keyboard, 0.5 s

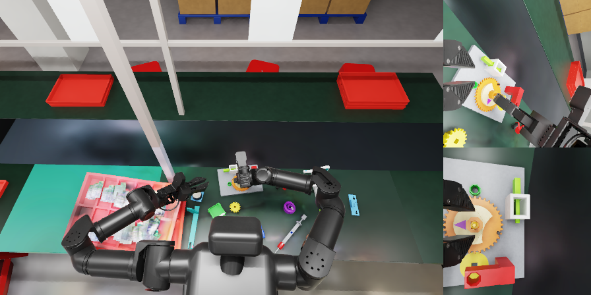R 84 1235 566, -5 94 35, 99 0 13, 35. L -110 1145 514, 67 53 53, 62 0 -79, 19. Camera 1319, -2 85 53, 100 2 0

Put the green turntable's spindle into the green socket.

R> a32 r4 s59 i8 q7 j3 z27
